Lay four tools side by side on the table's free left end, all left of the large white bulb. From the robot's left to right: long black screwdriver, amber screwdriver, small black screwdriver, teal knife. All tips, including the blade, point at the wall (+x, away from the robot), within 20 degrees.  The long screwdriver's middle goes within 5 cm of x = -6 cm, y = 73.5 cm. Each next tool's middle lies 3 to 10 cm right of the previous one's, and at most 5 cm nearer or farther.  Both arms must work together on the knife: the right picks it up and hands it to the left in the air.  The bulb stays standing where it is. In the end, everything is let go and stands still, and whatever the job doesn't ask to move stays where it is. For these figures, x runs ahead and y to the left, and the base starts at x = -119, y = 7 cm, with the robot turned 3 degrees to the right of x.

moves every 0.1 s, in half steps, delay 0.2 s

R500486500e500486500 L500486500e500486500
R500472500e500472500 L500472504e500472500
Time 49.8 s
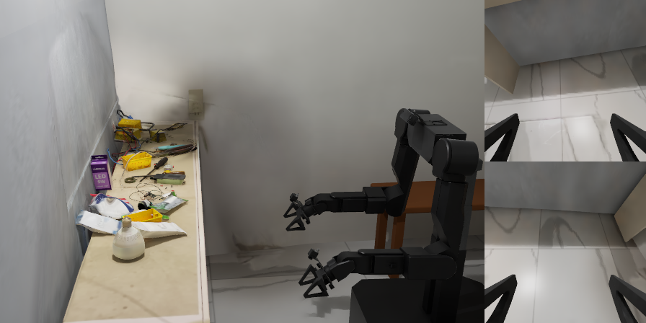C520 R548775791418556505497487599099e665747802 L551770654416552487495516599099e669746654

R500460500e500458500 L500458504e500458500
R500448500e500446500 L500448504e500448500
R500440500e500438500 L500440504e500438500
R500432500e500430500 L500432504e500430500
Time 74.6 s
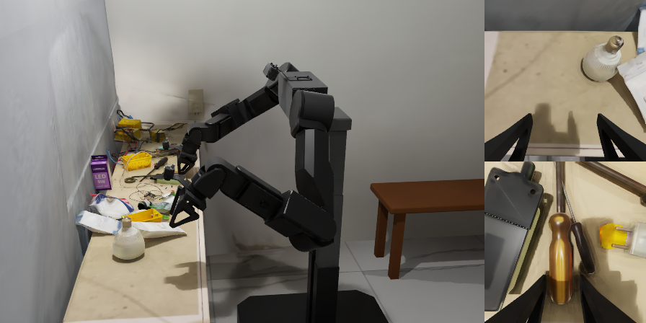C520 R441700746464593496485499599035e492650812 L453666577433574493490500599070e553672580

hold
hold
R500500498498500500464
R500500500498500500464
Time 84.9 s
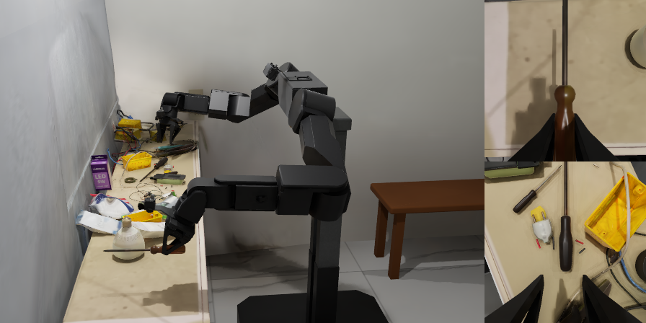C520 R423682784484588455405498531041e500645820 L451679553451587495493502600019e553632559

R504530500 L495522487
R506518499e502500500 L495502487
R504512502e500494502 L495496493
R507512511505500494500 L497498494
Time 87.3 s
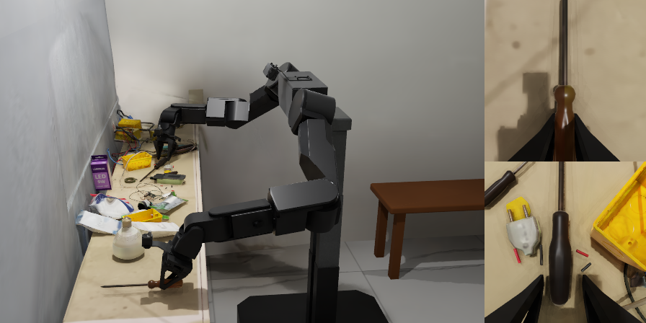C520 R421698781485588456405499531041e497650816 L449698550451587494490501599019e549642562

R505508492 L510512501
R505508494 L510512501
R505508494 L506508501
R505508494
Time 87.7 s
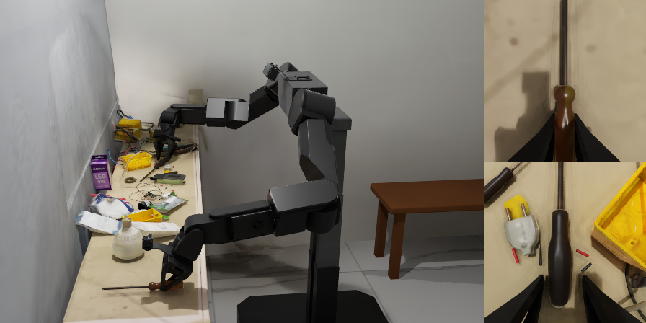C520 R420699781485588456405499531041e497650816 L450700550452588495490501599019e549642562

R503508494
R501502494
R500500498
hold
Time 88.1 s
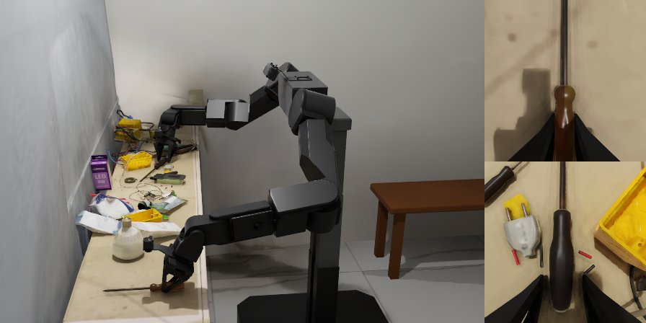C520 R421700781485588455405499530041e497651816 L451701550453588495490501599019e549642562

hold
R500498500500502500460 L500498500500500500519
R500498500500502500460 L500498500500500500519
R502498500500500502474 L500498500500500500516
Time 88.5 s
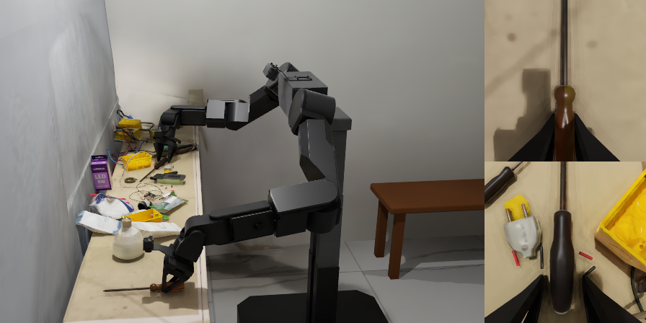C520 R421700781485588455405500531026e497651816 L451701550453588495490501599020e549642562

R502498500500500502479
R500498500502500500479
R500498502502500500479
R498496500
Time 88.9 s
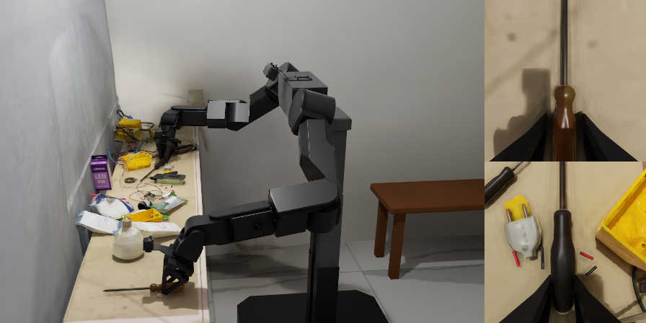C520 R421700780485588455405500531022e498652816 L451701550453588495490501599036e549642562

R498482500 L504484500
R498468498 L506470501
R500438498500500500490 L514430505
R498406496498502500490 L518390500500500502500
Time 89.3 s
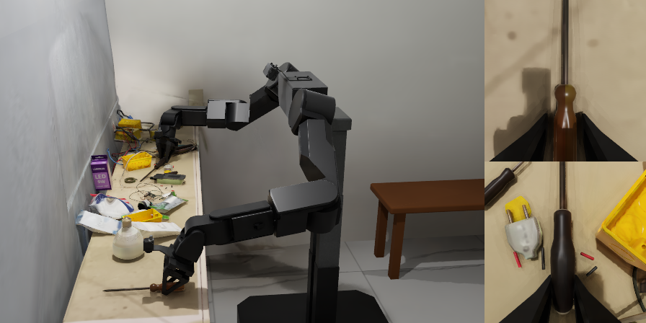C520 R422699780486588455405500531022e498651816 L451701550453588495490500599036e550641562

R503406464489508493490 L514366519505502507535
R515424429475516484490e504450522 L511372549513504507535
R528450400470518477490e505470515 L505404597527506507520
R532456393468518473490 L498422622537506508500
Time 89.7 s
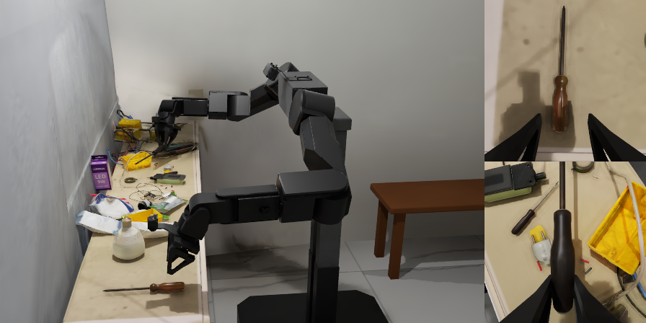C520 R422684775487584447409511540022e498643821 L455683553453588500487493599058e555634560

R533454389464520474490 L495434640541508508500e501534508
R537460389462520474490 L492442652545506508500e491554513
R541462385460520472490 L488450664551506511500
R533456381460520474490 L491444660549508513500
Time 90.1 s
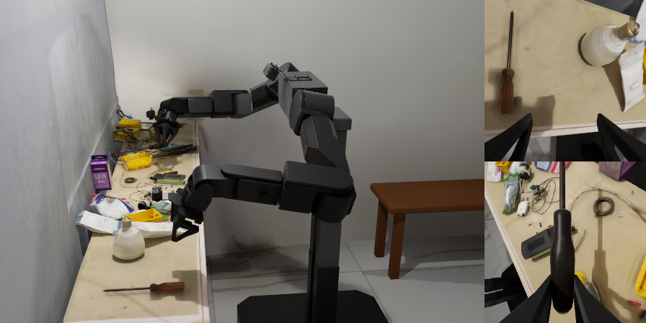C520 R426675754490570429423540550021e499642822 L455670575451584524486466593070e557634560

R536458377458520476490 L485440655551506515500
R538462379458520476490 L485448655551506515500
R541468383460520474490 L485460655553506513500
R537466383458520474490 L487462655555506513500
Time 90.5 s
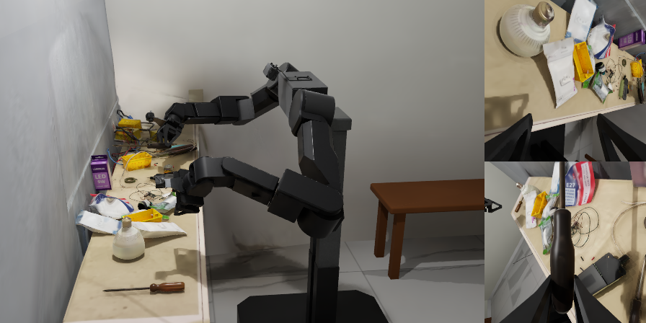C520 R431668732486549414446569548021e500649819 L453664606448567553488433573070e552651566

R539468381458520476490 L485468653557504513500
R537470383458522474490 L483474653559504514500
R541470383456520474490e517612405 L484480651561504512500
R539470385456522474490e527624380 L486486649562504508500
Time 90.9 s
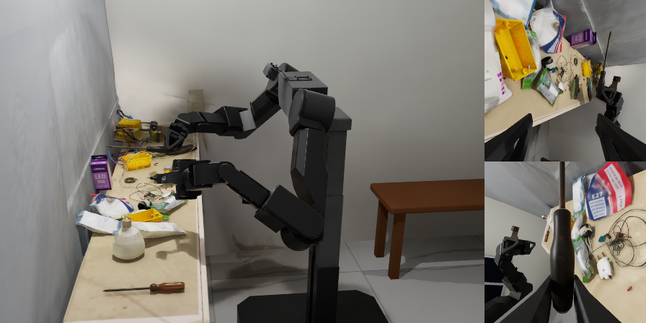C520 R435664710474527407471590534021e500662810 L449660636444537575493409540070e543673582

R534470395458522476490 L484494631546504504500
R530470414464516480490 L477500612532504501500e469554616
R517476447475512488490 L473500568514500501500e469526571
R513486465485506493490e531546429 L476496544508500499500
